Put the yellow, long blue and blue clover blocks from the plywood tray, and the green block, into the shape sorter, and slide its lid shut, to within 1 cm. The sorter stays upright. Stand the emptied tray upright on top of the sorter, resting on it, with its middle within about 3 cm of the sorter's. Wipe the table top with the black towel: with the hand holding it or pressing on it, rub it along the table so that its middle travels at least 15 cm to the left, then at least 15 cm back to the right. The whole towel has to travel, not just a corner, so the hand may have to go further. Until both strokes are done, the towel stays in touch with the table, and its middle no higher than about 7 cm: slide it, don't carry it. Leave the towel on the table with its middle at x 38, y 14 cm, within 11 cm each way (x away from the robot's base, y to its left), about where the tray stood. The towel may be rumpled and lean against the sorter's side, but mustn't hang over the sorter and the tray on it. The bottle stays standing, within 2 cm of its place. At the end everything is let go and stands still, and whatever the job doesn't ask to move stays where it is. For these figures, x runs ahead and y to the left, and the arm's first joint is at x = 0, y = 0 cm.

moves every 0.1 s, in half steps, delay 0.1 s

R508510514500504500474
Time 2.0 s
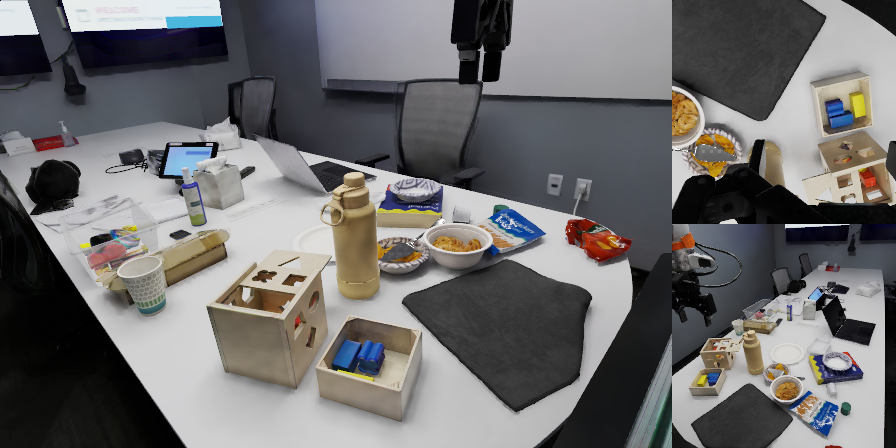C524 R547518383495600494440492420087e639428310

R515520531500506500474
R531540559502512499477
R544558586502518499486
R559576612503522497500
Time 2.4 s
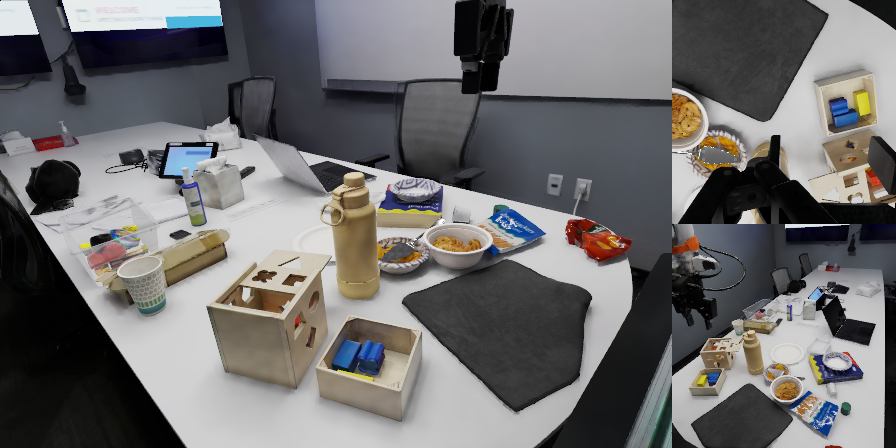C524 R549520387494600493437491423063e637427311

R568588628503524497500
R572594637503526497500
R573598639502526495500
R573598641502526495500
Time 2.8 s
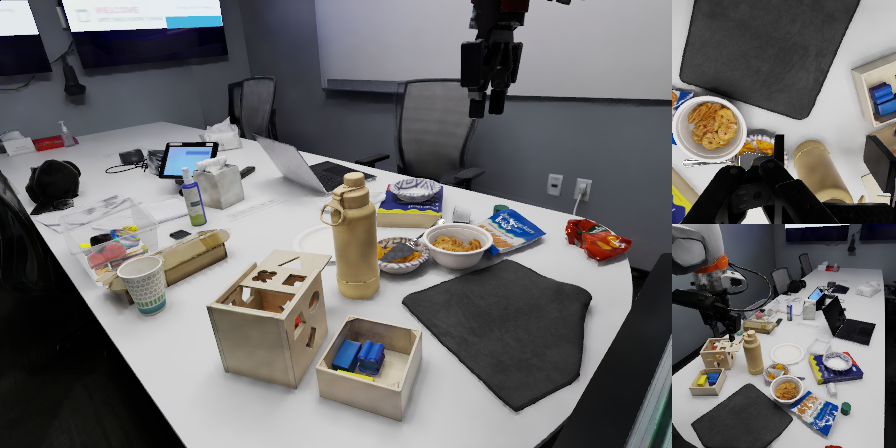C524 R558532404494600495427492432061e630424317

R572596641502524495500
R569592647502524495500
R570592648501524493500
R569594651501524493500
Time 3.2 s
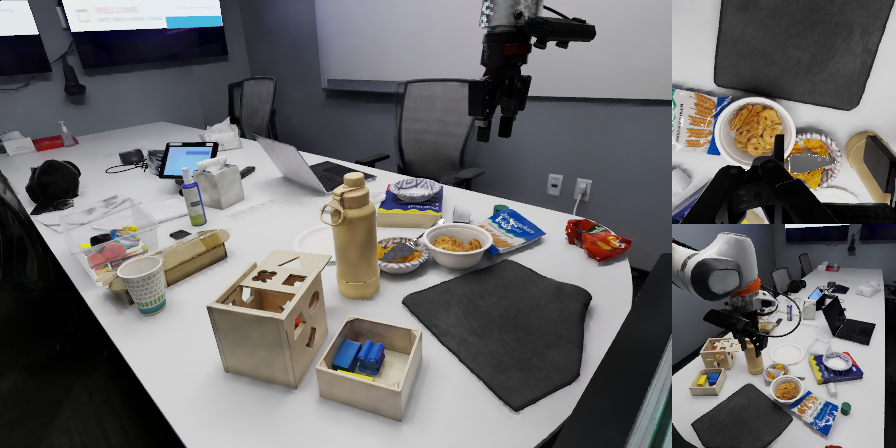C524 R570547424494600497417494445061e618422334

R567596650500526494500
R565598651500526496500
R565598651500526496500
R565598653500526496500
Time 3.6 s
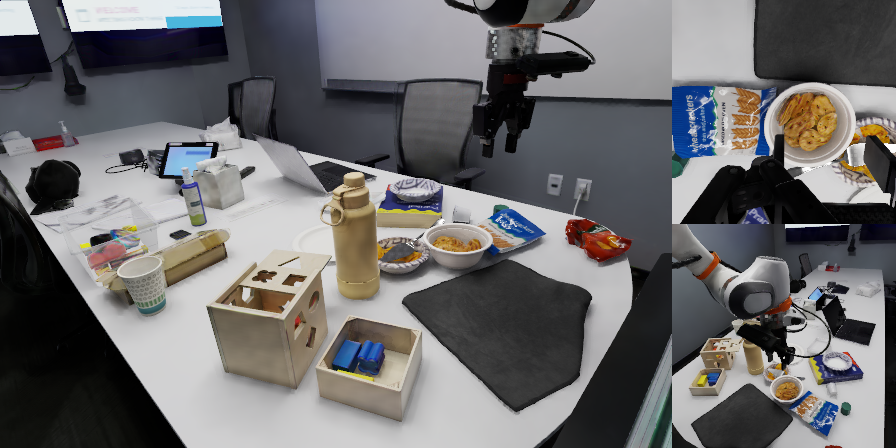C524 R580560443496600498410496457061e607425353

R565600653500526496500
R566600654501526497500
R567600656501526497500
R567600656501526497500
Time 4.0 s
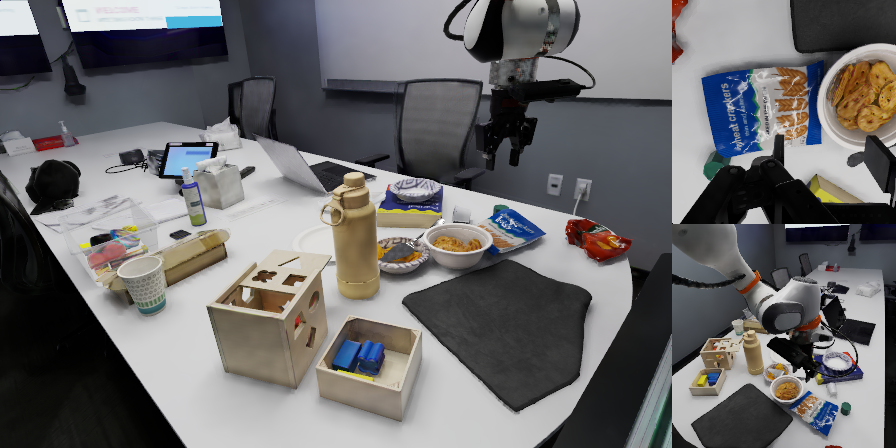C524 R590574462498600499404497471061e598435372

R566602654501526497500
R561600652501526497500
R557600647500526500500
R546590632498524501500
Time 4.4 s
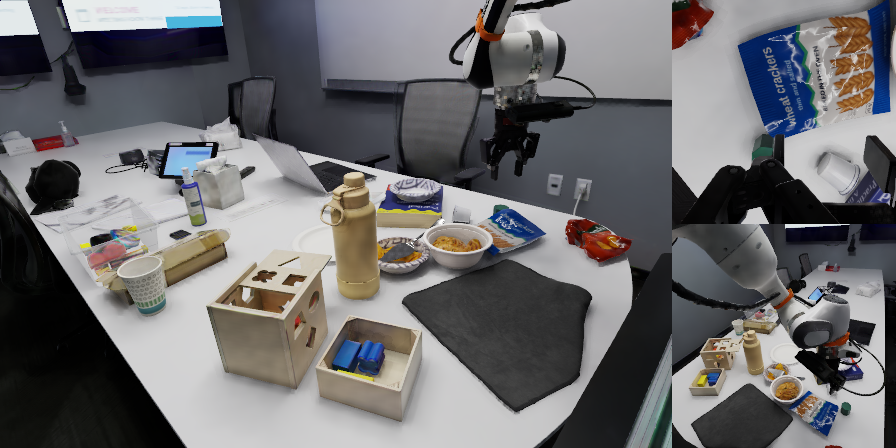C524 R600585480500600500402500483061e595447387

R537580617496522502500
R524560590497518503500
R514542570497514503500
R501524545498510505500
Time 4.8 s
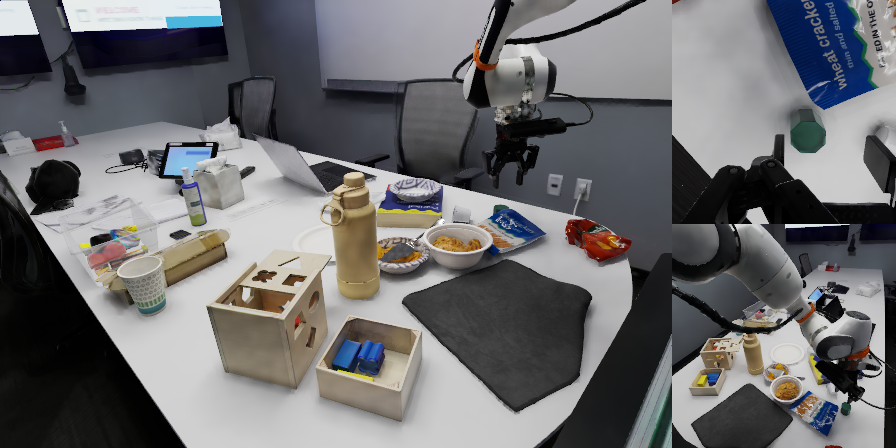C524 R608597495502600501400502492061e596461399

R494510526498508505500
R491500515498506505500
R490496506498504505500
R491496504496504506500
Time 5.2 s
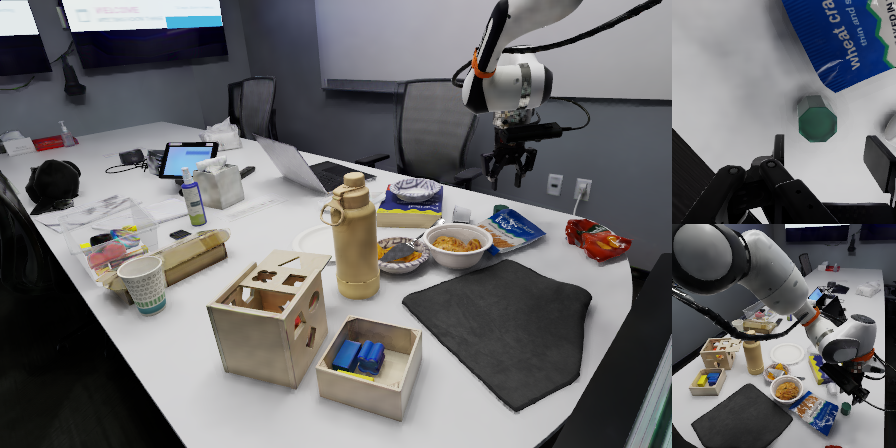C524 R609599499502600502400502494061e596466401

R492498501496504506500
R494498502497504503500
hold
hold
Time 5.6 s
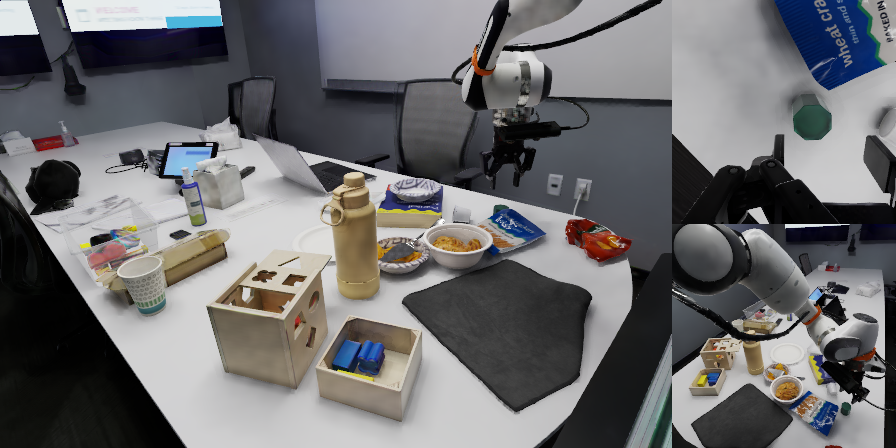C524 R608598499500600500400500495061e596466402

hold
hold
hold
hold
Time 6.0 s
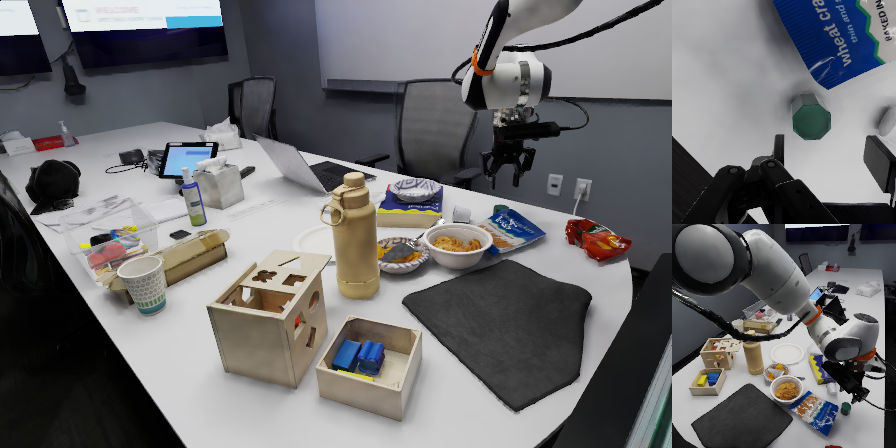C524 R607599499500600500400500496061e597467402

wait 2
R500510511500488500500
R500522522500476500500
R500542522500476500500
R505560517500480500500
R508572510499486498500
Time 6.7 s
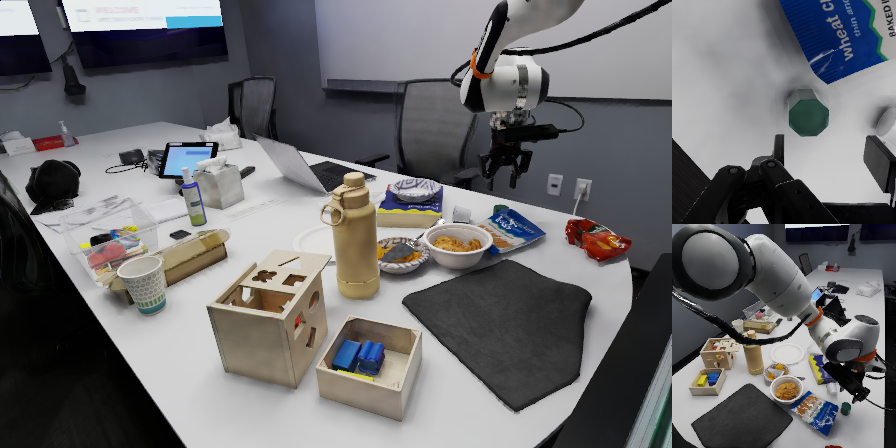C524 R607602501499600500401499489061e597471404

R508576510501490497500
R507570506503492497500
R505560502504492498500
R504540505506494498500
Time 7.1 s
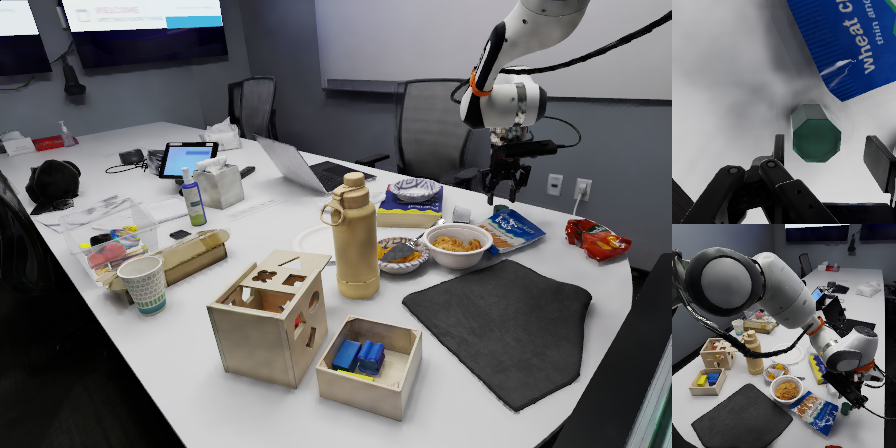C524 R607612500499600497401499488061e598476406

R505520507506494498500
R505506511506494500500
R503498512506494500500
R503498512506494500500
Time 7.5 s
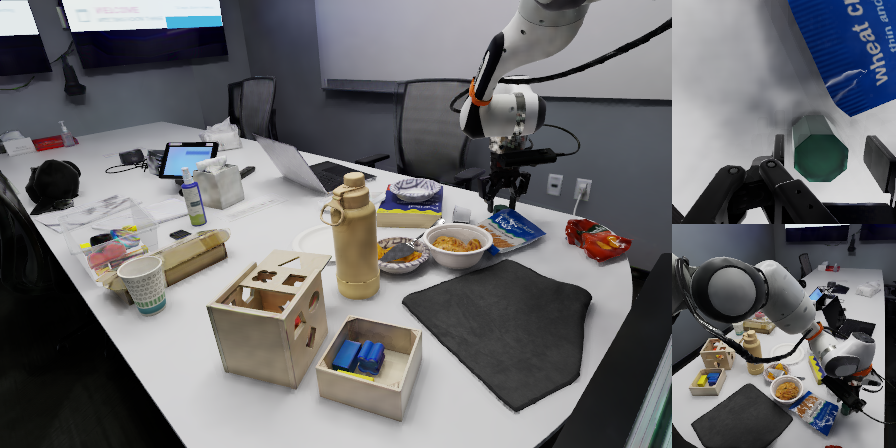C524 R607616500499600497401499488061e598479407

R504500509506494500500
R504500505504494498500
hold
R503502497502498499460
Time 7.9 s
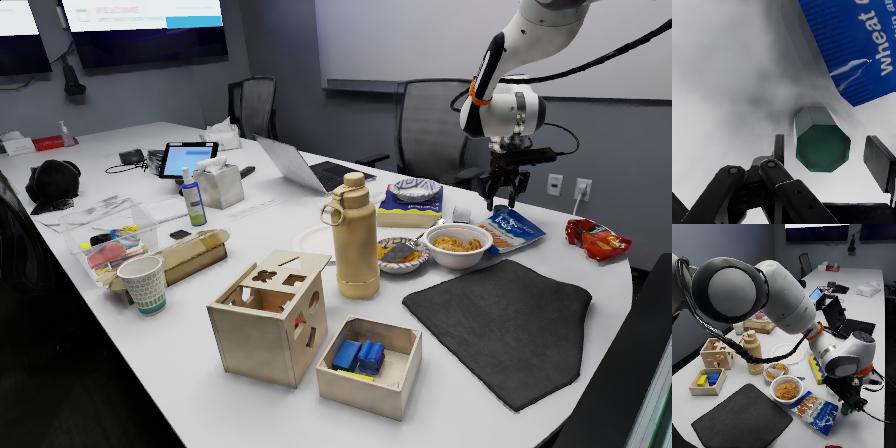C524 R607615501500600500401500485061e598479407

R501502497500500500460
R500502496500500500460
R500500496500500500460
R500500496500500500460
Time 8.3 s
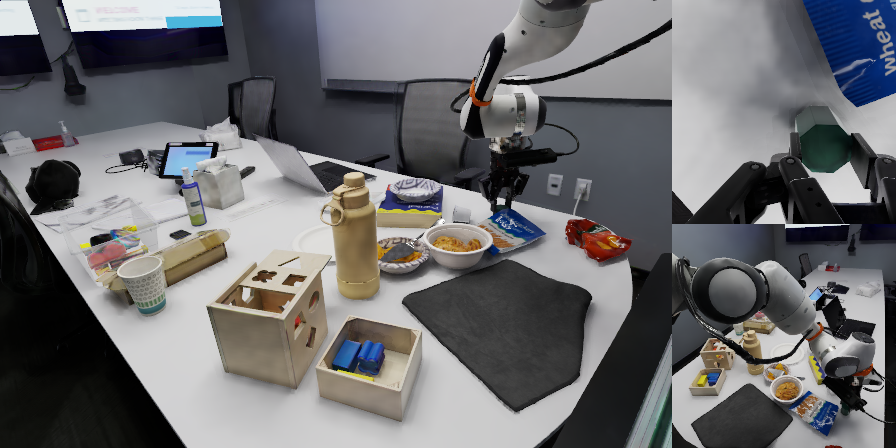C524 R608616501500600500401500485037e598479407

R500500496500500500463
R500500496500500500463
R500500496500500500463
R500500496
R500500496
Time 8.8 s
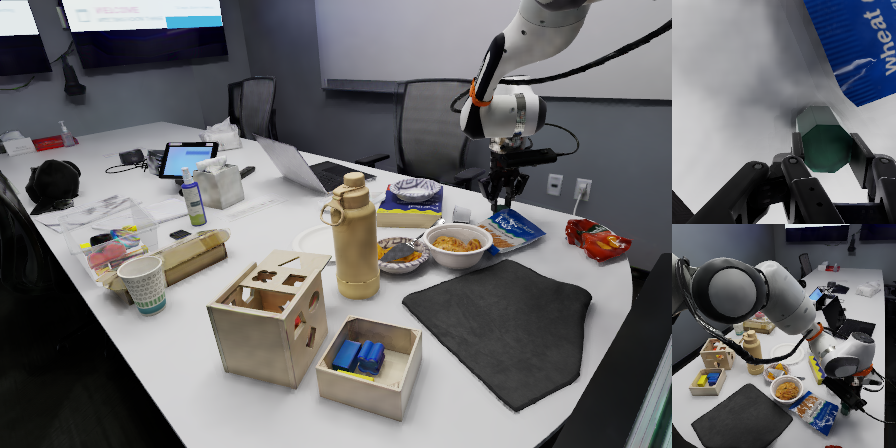C524 R608616501500600500401500485037e598479407

R500500496
R500500496
R497480497
R492460497
R493426499
